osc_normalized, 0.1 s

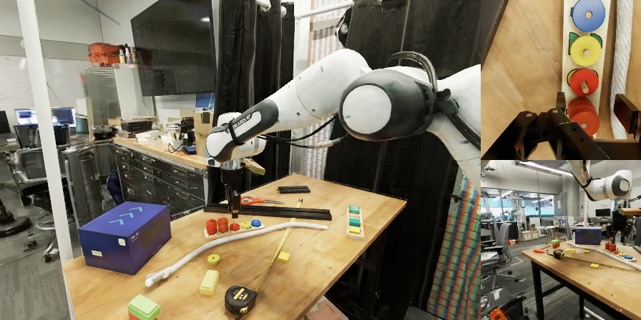R 712 -29 76, -1 0 -100, -88 48 0, 51. Camera 125 469 470, 71 -66 -25, -68 -73 -3

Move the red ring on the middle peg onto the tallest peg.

[0.000, -0.002, 0.000, 0.000, 0.000, 0.000, -0.21]
